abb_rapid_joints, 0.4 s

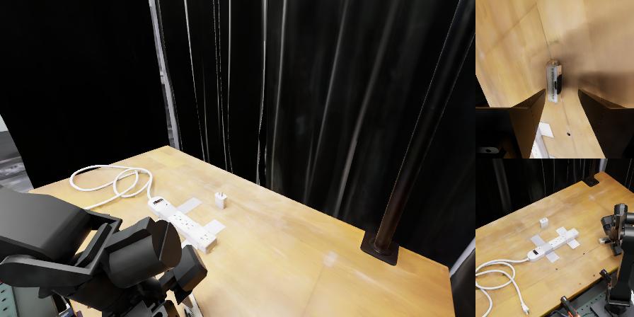R joints -43 99 49 -16 -7 66, 279 -231 48, 38 -19 -91, -87 26 -42, 50. Camera 206 -429 438, 70 57 -44, 63 -78 0
MoveAbsJ [-43.0,98.9,48.9,-16.0,-6.8,66.3], vmax, fine, tool0;
g_MoveTo 50.5;

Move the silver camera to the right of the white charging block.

MoveAbsJ [-27.8,112.1,68.5,-38.7,19.7,77.4], vmax, fine, tool0;
g_MoveTo 50.9;
